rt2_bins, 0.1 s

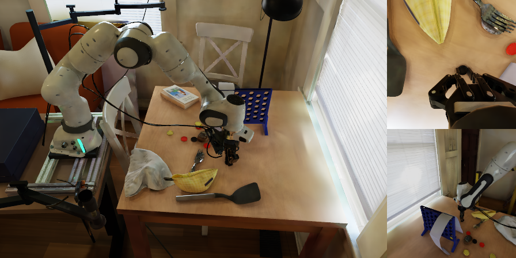R 648 -77 12, 0 0 -100, -26 97 0, 31. Camera 457 -1002 1009, 2 76 -65, 100 -4 0

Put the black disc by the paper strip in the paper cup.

0 127 128 130 128 128 128 221
